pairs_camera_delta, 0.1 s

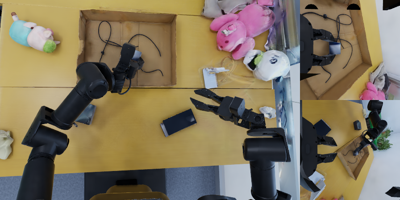R 195 -15 793, -72 -35 60, 52 -84 14, 32. L -79 -205 886, 11 -50 86, 93 36 9, 54. Camera 912, 13 -9 -99

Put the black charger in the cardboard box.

R: position x=+0 y=+0 z=+0 rotation rx=-0.1 ry=+0.0 rz=+0.1 grip=+1 | L: position x=+0 y=+0 z=+6 rotation rx=-0.2 ry=-0.2 rz=-0.1 grip=-41
